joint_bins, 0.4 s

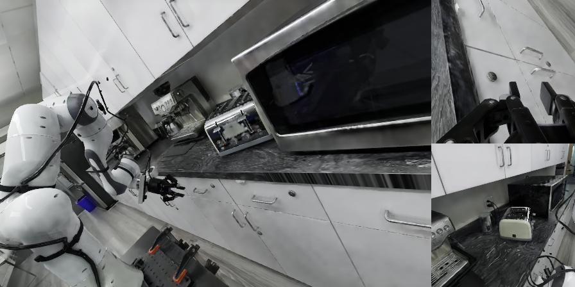R joints 26 42 28 -120 -67 100 51, 389 234 -44, 37 -74 -56, -60 27 -75, 28. Camera 130 -686 371, 50 81 -32, 62 -58 -53

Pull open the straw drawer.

153 159 120 166 122 108 115 87
